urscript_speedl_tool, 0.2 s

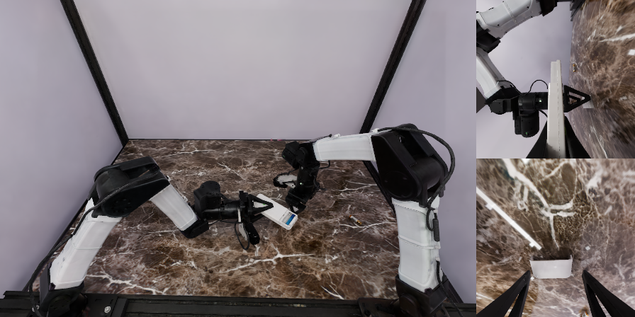R 209 636 501, 1 100 0, 64 0 77, 74. L 87 556 430, 100 0 6, 0 100 0, 17. Camera 657, -1 64 77, 100 1 0

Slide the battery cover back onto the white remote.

speedl(in_tool([0.001, 0.001, 0.005, 0.00, 0.00, 0.00]), a=5) # right
rq_move(55) # right
speedl(in_tool([0.000, 0.000, 0.000, 0.00, 0.00, 0.00]), a=5) # left
rq_move(255) # left
